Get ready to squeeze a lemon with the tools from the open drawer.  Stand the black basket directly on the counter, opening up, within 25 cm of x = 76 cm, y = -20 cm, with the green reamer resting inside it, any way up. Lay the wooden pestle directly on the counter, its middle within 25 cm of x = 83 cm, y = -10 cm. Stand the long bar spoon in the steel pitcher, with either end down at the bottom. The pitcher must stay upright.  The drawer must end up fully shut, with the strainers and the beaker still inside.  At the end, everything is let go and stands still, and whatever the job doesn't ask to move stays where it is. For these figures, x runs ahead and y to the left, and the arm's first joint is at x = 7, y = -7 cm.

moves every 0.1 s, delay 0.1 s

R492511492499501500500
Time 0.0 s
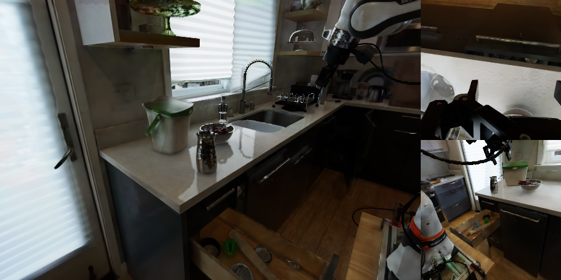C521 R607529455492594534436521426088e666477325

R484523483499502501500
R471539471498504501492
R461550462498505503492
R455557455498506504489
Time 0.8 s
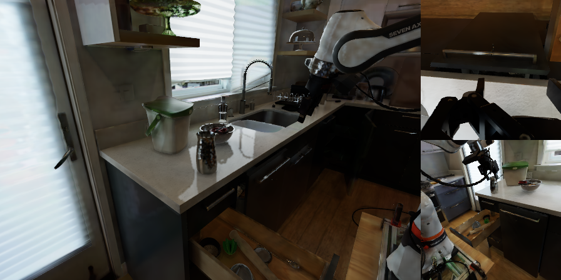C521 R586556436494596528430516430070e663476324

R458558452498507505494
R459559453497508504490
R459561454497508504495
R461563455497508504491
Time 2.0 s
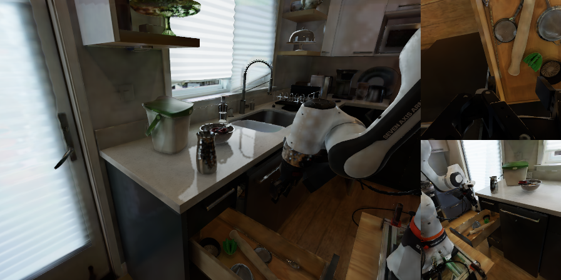C521 R560612394492597523418506443052e639471339

R489575452494508503500
R486576458493508504500e446532631
R480581462493508506500e445548643
R477584472494507506500e446559642
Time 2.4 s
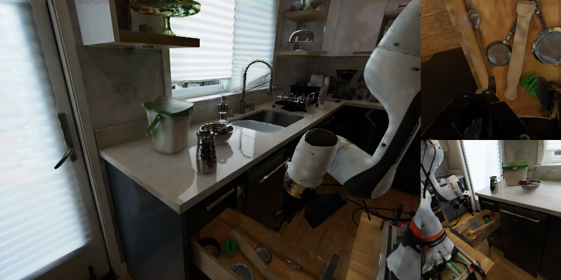C521 R560630382493597521416506446052e623474356

R478588483496507505500e445569636
R479583493497506505500e450570619
R481576500497506504500e456568599
R484558500496505503500e467555570
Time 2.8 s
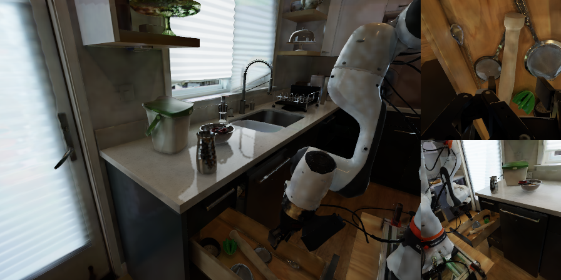C521 R558643378491597520415503448052e615482377

R487537499497504501500
R490517501
R492505504
R495500505503501501500
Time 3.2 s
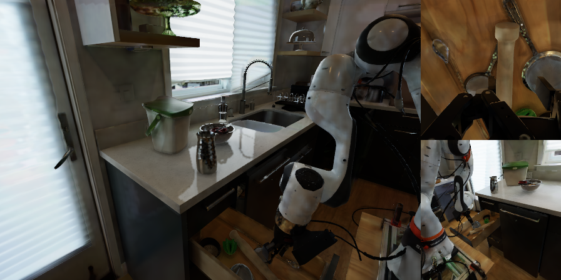C521 R555656376491598515413499451052e608494393

R497498506503500501500
R499499505
R500498505
R501498504
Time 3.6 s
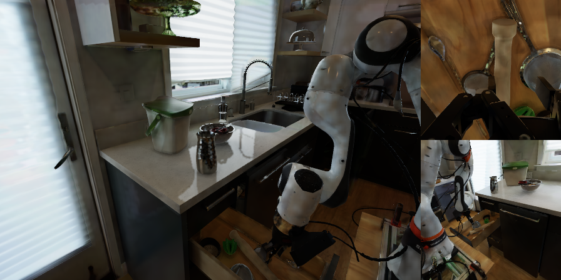C521 R554656377490598517413499451052e608494393

R501498503
R501498501
R501498500
R501498499
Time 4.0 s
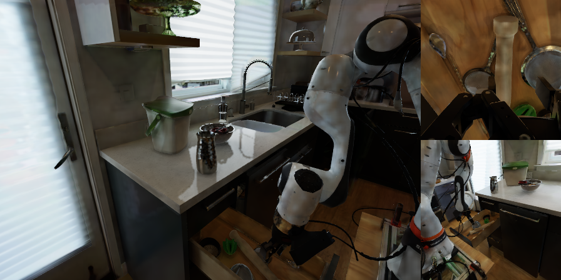C521 R554656378490598517413500451052e608494393

R502499499
R502499499
R503500499
R502500499
R502500499
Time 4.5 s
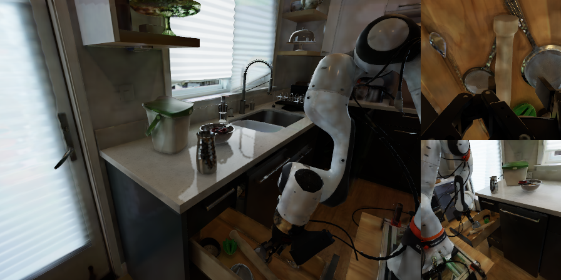C521 R554655378490598518413500451052e608494393

hold
hold
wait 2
R498511504
R497522507500499500500
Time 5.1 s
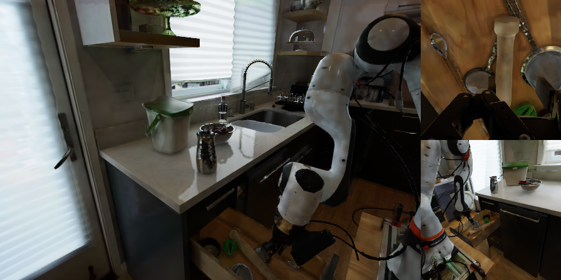C521 R555655378490598518413500451052e607494393

R495538511500498500500
R491553512499497500500
R489561509498497499500
R488565506497498499500
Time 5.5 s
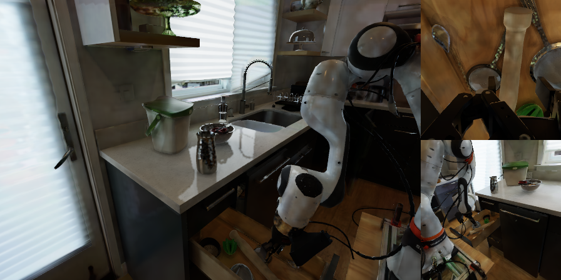C521 R555663384489597520414501448052e605500398

R488561502497499499500
R488555500
R489546498
R491539498
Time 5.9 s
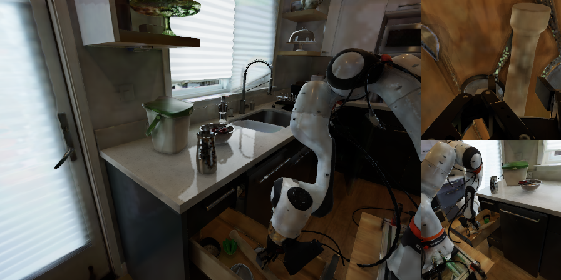C521 R553676386489598519415501447052e602512406

R493528497
R495520497
R496515496
R497512497
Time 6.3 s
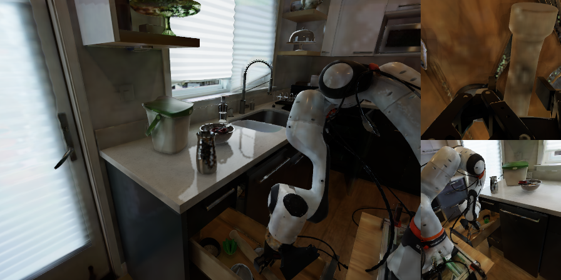C521 R552680386489598518415500447052e600518408

R497511497
R498510496
R499508497
R500505498
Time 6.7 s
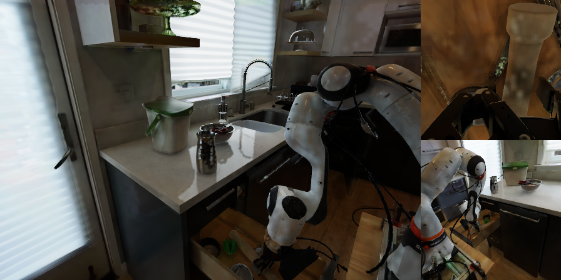C521 R551683385489598518415500447052e599520409

hold
hold
R500497501
R500497501
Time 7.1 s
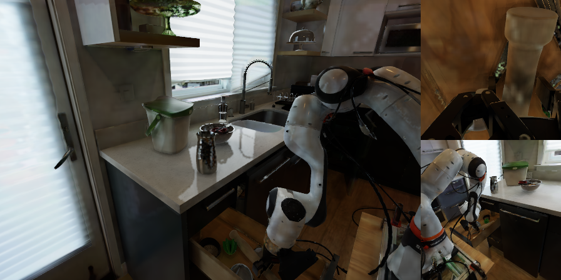C521 R551684385490598518415500447052e599521409

R500497501
R500497501
R500497501
R500497501
R500497501
R500497501
R500497500
R501498500
R501498499
R501499499
R502499498
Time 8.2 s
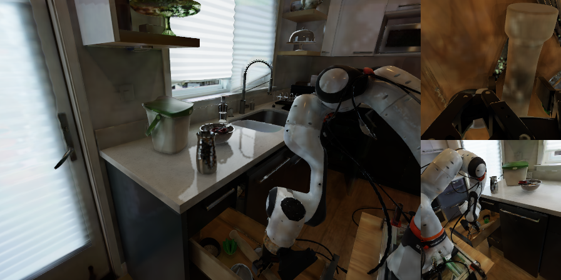C521 R551683385489598518415500447052e599521409

R502499498
R501499498
hold
hold
hold
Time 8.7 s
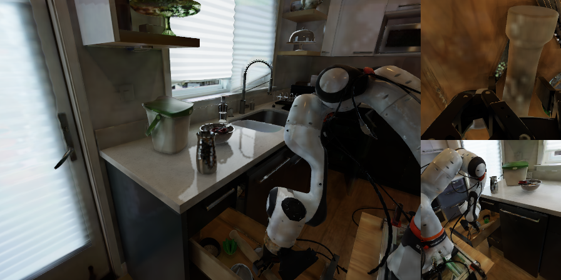C521 R551683385490598518415501447052e599521409

R500500500499501500460
R500500499499501500460
R500500499499501500460
R500500499499501500461
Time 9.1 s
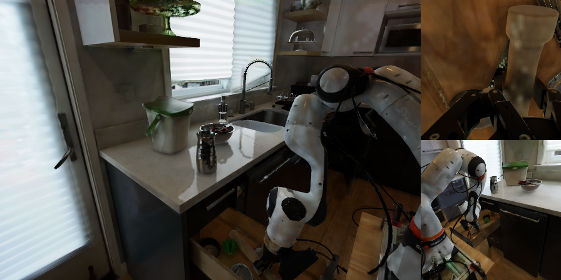C521 R551683385490598518415501447037e599521409

R500500499499500500465
R500500499499500500465
R504487496499500500465
R508474492
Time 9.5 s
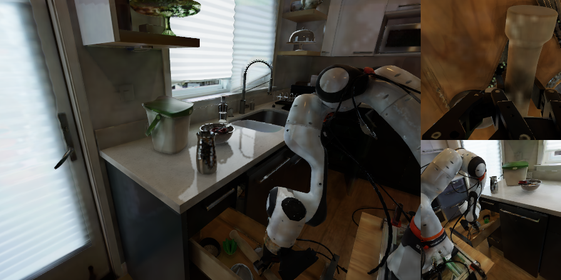C521 R552683385490598518415500447035e599520409

R514450488
R519430486
R521413489
R522403493504498500490
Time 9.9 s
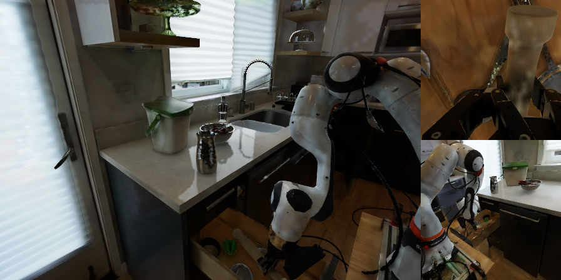C521 R554670378490599513414498450035e604507402

R524399501506497500490
R526398509507496500490
R529399520507494500490
R530399532509492501490
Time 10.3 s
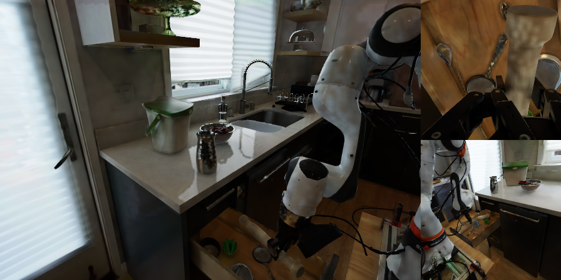C521 R560645374491599509414497450035e614485382

R530396542510491502490e608449344
R530390542509490503490e645469376
R526377540506488505490e678490400
R523364534502487507490e701510418
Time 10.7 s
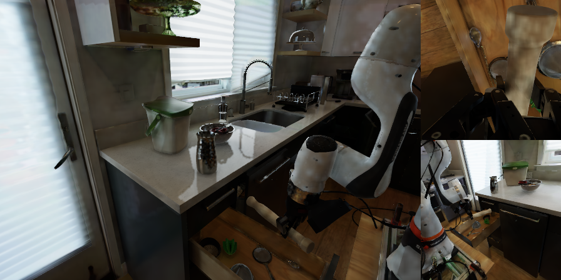C521 R567630387497598520414508449035e630473356

R514361532497485508490e692520443
R505366526492482509490e670527466
R484388532490481510490e614521495
R468413545493481510490
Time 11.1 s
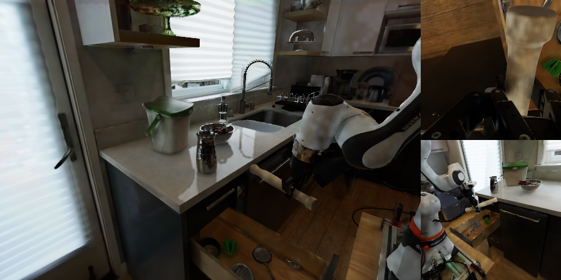C521 R570598402492598520419504442035e657472344

R459453558497484504490
R452486567499487497490
R445506575499489493490
R437514582501490492490
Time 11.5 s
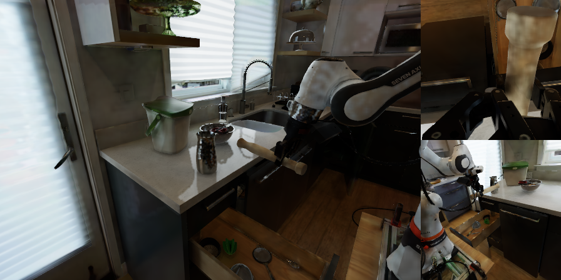C521 R559584416480597514426495433035e663474349

R433516588502490493490
R432516591504490493490
R432514591505489494490
R432513591505489494490
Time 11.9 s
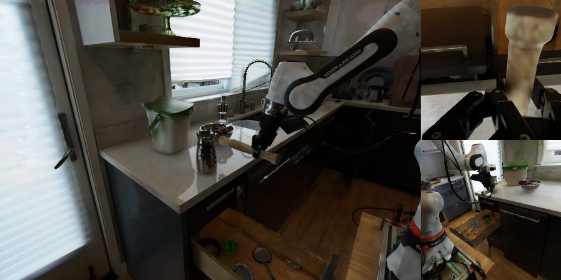C521 R543587436480597511430494429035e636472360

R433512589505489494490
R435513585504489494490
R445523572503489493490
R454532559502490494490
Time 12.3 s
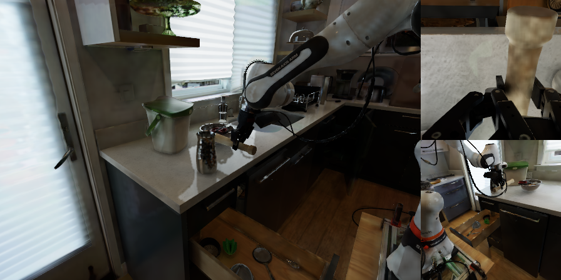C521 R528588456480597513434496425035e613478365

R468543538501492494490
R479548522500493495490
R486543511499494496490
R489534508500495497490
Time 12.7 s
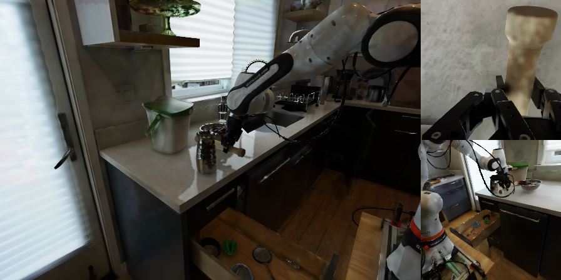C521 R521599466482598513436499423035e599487371

R490521508501495498490
R490511508501495499490
R490506507501495499490
R491504506501495500490
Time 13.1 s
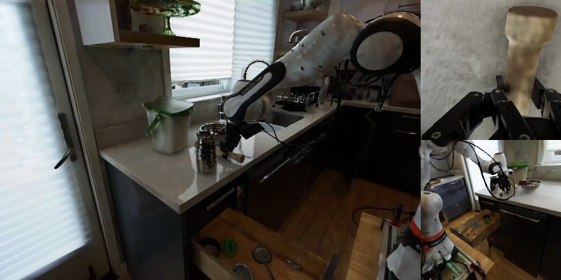C521 R520604467484598512437499423035e596490373

R491505505501495499521
R492506505501495499521
R493506505501496499521
R496507503501498499514
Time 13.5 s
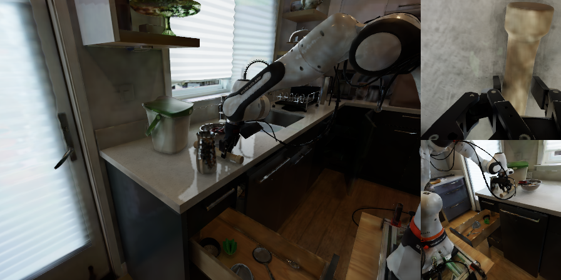C521 R519604468483598513439500421051e595491374

R499507501500499499506
R500505500
R501502500
hold
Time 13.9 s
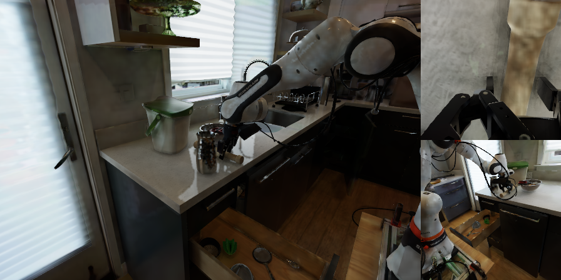C521 R518606468484598513440501420056e594492374

R501498499
R501498498
R501499498
R501499498
R501499498
R501499498
R501499498
R501499498
R501499498
R501499498
R501499498
R501499498
R501499498
R501499498
R501500498
R501500498
hold
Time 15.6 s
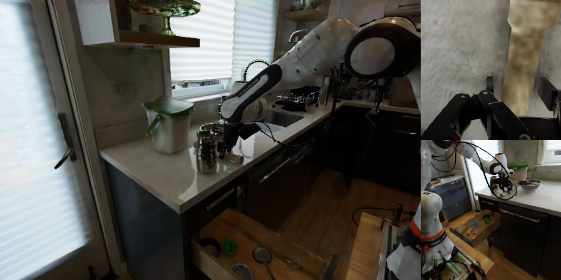C521 R518605468483598513440500420056e594492374

hold
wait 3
R501486499
R503472497
R509459479501500501495
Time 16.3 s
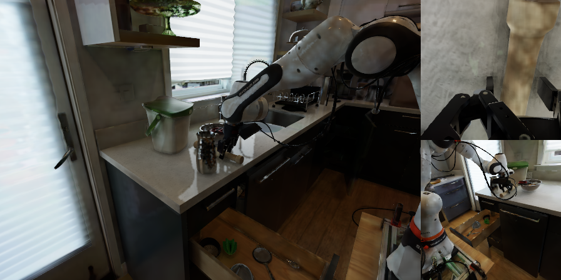C521 R518604468483598513440500420056e595491374

R516451460502500501495
R524459435503500503490
R529469418504501505494
R532480409505501507489
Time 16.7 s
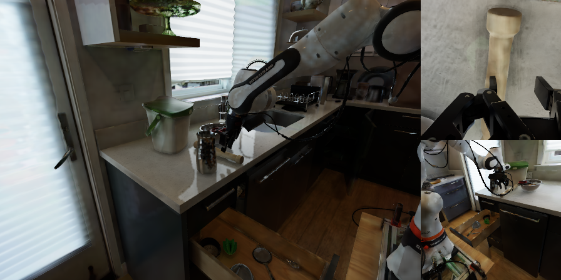C521 R520591456480597516441501419045e608481367

R534487405505501508494
R532498405505501509487
R529505407505500511492
R521525417505500511492
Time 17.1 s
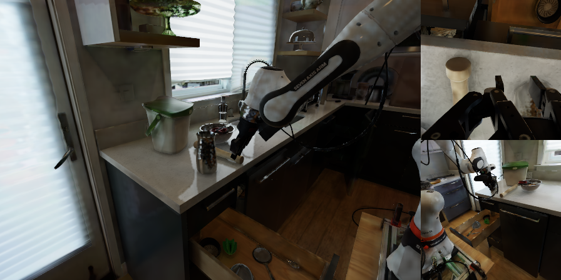C521 R528590429474594522441503419030e627473359

R514542427505501511500
R506562449504501509500
R497558471502502507500
R491553488501503505500e442515522
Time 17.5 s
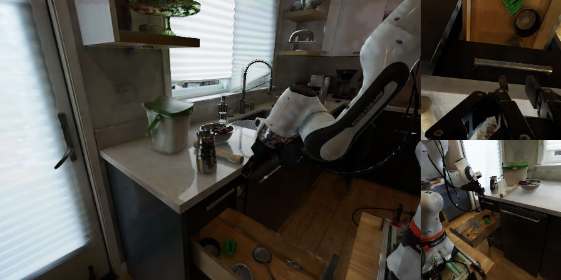C521 R532599409466590526443502418029e633471357

R491550498500503503500e439518525
R488547502500502502500e439520524
R486546506e439523524
R486545511500502502500e442525526
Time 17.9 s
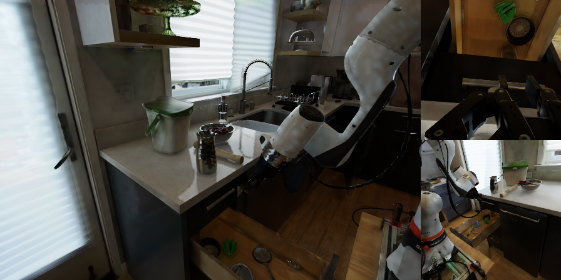C521 R532610403463589527443501418029e623474361

R484556511500502502500e441530532
R482553511500502503500e448530534
R477570509501503504500e445539544
R473584507501503505500
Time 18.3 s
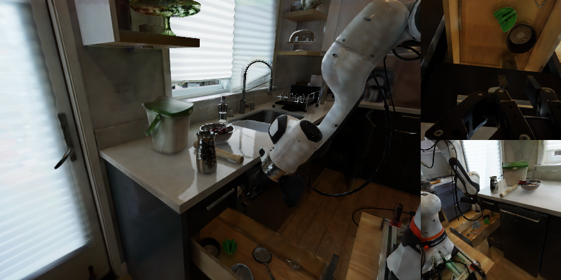C521 R532623403461587529443503418029e610480368

R468592505500503505500
R467595506499502505500
R467586511498502503500e458567561
R468575517498502502500e467565557
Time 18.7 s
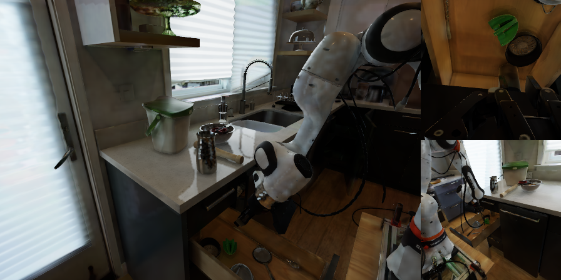C521 R526646402458585532443503418029e598492379

R472559520498502502500
R476546521
R482531517
R487520512
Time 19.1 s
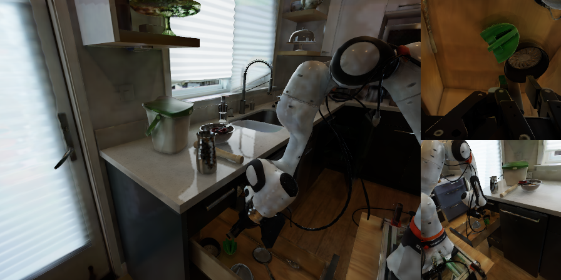C521 R520659405458586531441500419029e592503389

R491513509
R494510507
R495509507
R496509508
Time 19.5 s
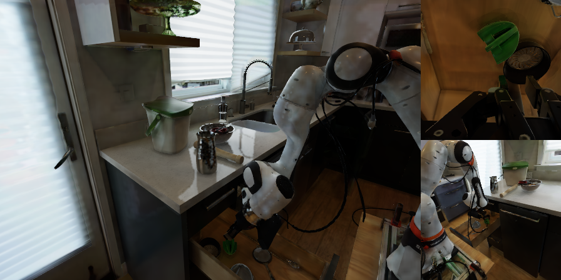C521 R519660406458585530441500419029e591506391

R497509507
R499508505
R500506503
R500502501
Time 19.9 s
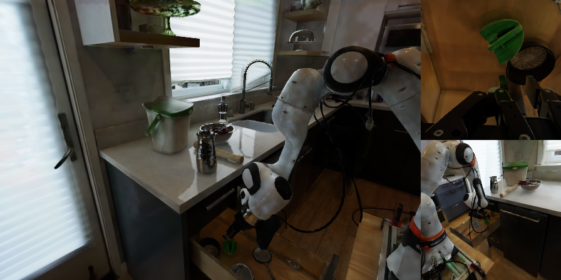C521 R518662408457585531441500419029e590508392

R499499499
R499497499
R500497499
R501498500
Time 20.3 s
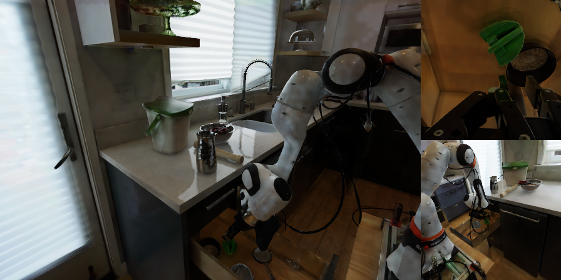C521 R518663408457585531441500419029e590509393

R501498500
R501498500
R501498500
R501498500
R501498500
R501498500
R501498500
R501498500
R501498500
R501498500
R502499500
R502499499
R502500499
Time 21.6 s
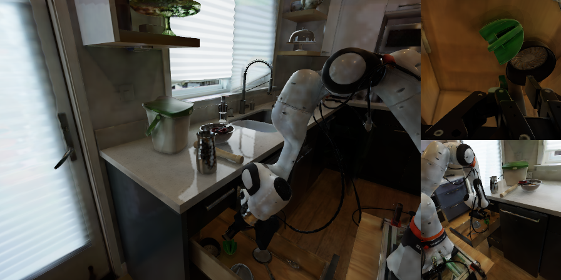C521 R518662408457585531442500419029e590508392

hold
hold
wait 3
R494511506501496502500
R488522511502492503500
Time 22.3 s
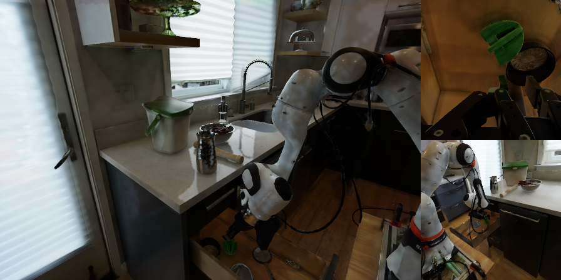C521 R518662408457585531442501418029e590509393

R481535515502491504500
R475547516500493504500e500556540
R472552514498497503500e499563541
R472554513497498502500
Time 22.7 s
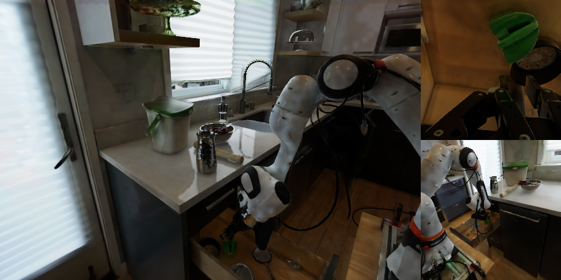C521 R514667412452582531449503414029e590514396

R475548511497499501500
R477541509497499501500
R481529504497499501500e500539517
R486520500497499501500e502528513
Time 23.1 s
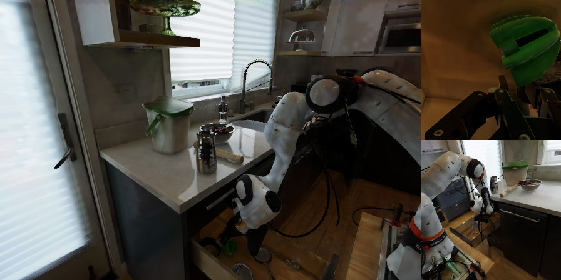C521 R509678415452582531449503414029e589526403

R491514499497499500500
R495511500
R497510500
R497510499
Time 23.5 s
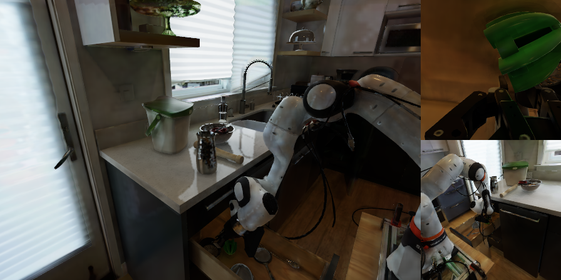C521 R507680416451581531450502413029e589530405

R499510498497500500500
R500508498
R500505498
R500502499
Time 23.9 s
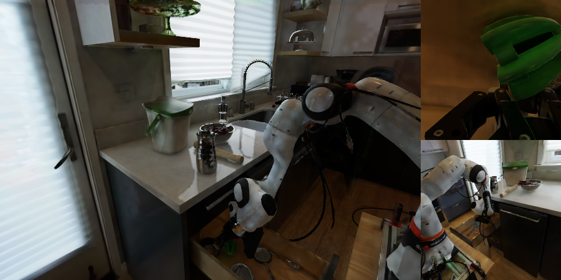C521 R507682416451582529450500414029e589532406

hold
hold
hold
hold
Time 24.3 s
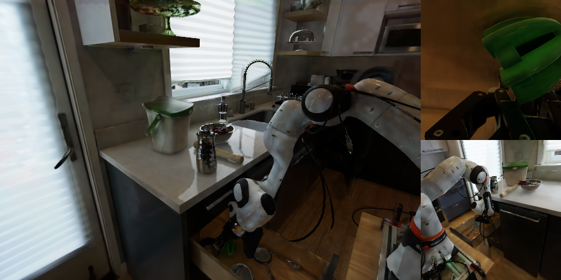C521 R506683416451582528450500414029e590533406

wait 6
R500499499500500500472
R500499499500500500472
R500499499500500500475
R501499500500500500484
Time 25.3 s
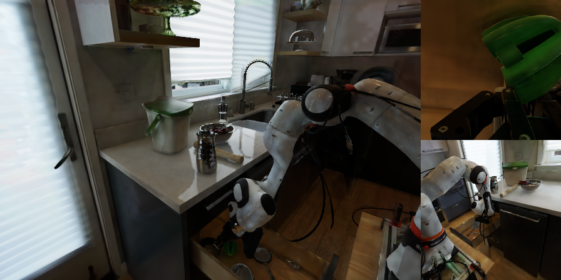C521 R506682415451582528450500413008e589533406

R501499501500500500492
R502500501500500500492
R503489499500506500492
R505478497500511500492
R512459491500518500492e507456488
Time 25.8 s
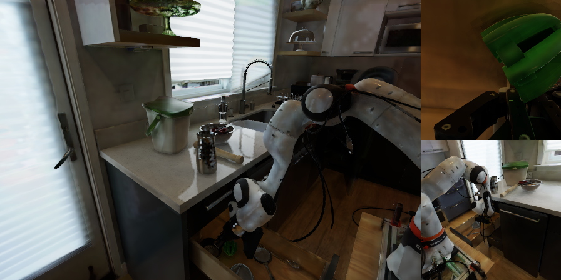C521 R507682414452583528448499415008e590530405

R516442488502522500492e511439480
R529429477503517500492
R542422470503510500493
R554420468503506500493
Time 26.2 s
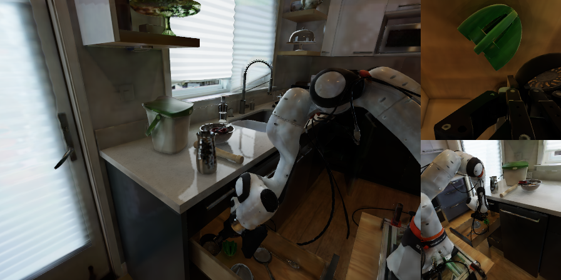C521 R509670409456583534437498423008e592519402

R560418467503505500493
R562417483504505500493
R563415501504504500493
R561417524504504500493
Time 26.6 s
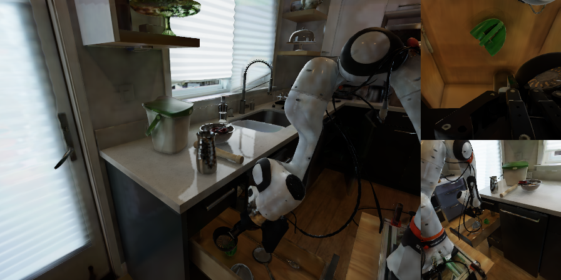C521 R525647398457583534435498424008e603495389

R559418541503504500493
R555420550503503500493
R552423552503502501493
R550425552503502501493
